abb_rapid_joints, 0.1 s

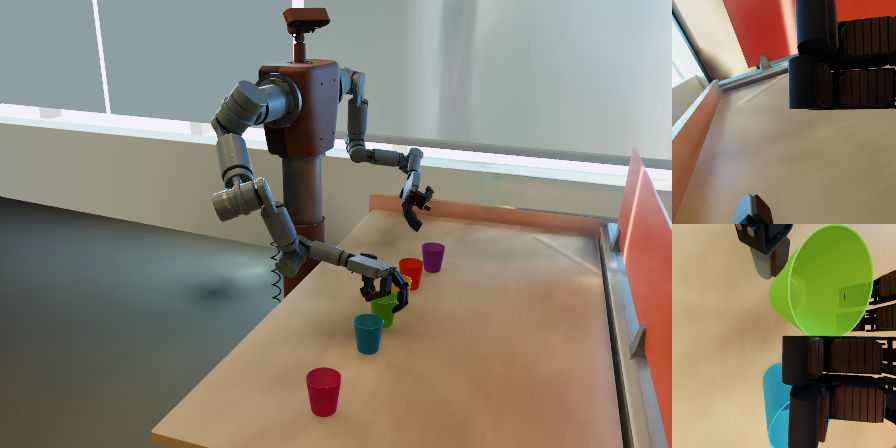R joints 138 -48 -38 78 -52 -77 -43, 435 -403 71, -6 -13 -99, -91 41 0, 64, tips -68 -65 113, -90 -144 119, -65 -153 116, -14 -82 62, 6 -92 53. L joints -81 -73 -124 77 -77 -107 -1, 362 368 87, 83 32 -46, 31 -95 -11, 146, tips -81 47 121, -118 210 87, -92 222 82, -12 83 61, 8 92 53. Torso joints 217. Base. Head -31 54. Camera 894 -1812 842, -37 87 -34, 92 39 0
T_ROB_R: MoveAbsJ [138.3,-48.0,-37.5,77.9,-52.0,-76.8,-43.1], vmax, fine, tool0;
T_ROB_R: g_MoveTo 64.5;
T_ROB_R: Set_thumb [-68.4,-65.1,112.6];
T_ROB_R: Set_index [-90.0,-144.2,118.9];
T_ROB_R: Set_middle [-64.9,-152.6,116.1];
T_ROB_R: Set_ring [-14.1,-81.7,61.8];
T_ROB_R: Set_little [5.5,-91.8,52.9];
T_ROB_L: MoveAbsJ [-81.2,-73.4,-124.3,77.1,-76.9,-107.4,-0.9], vmax, fine, tool0;
T_ROB_L: g_MoveTo 146.1;
T_ROB_L: Set_thumb [-81.3,47.5,120.7];
T_ROB_L: Set_index [-117.8,210.0,87.1];
T_ROB_L: Set_middle [-92.2,222.0,82.5];
T_ROB_L: Set_ring [-12.1,82.5,61.1];
T_ROB_L: Set_little [8.3,91.8,52.8];
Set_torso [217.0];
Set_base [0.0,0.0,0.0];
Set_head [-31.2,54.4];

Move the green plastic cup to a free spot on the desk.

T_ROB_R: MoveAbsJ [137.9,-48.6,-37.8,76.6,-52.0,-76.8,-42.4], vmax, fine, tool0;
T_ROB_R: g_MoveTo 93.9;
T_ROB_R: Set_thumb [-69.1,-65.1,112.8];
T_ROB_R: Set_index [-90.3,-144.8,118.9];
T_ROB_R: Set_middle [-65.9,-154.7,116.1];
T_ROB_R: Set_ring [-14.1,-81.6,61.7];
T_ROB_R: Set_little [5.5,-91.8,52.8];
T_ROB_L: g_MoveTo 145.8;
T_ROB_L: Set_thumb [-80.6,47.0,120.7];
T_ROB_L: Set_index [-118.0,210.4,86.7];
T_ROB_L: Set_middle [-92.4,222.4,82.1];
Set_head [-31.1,54.3];
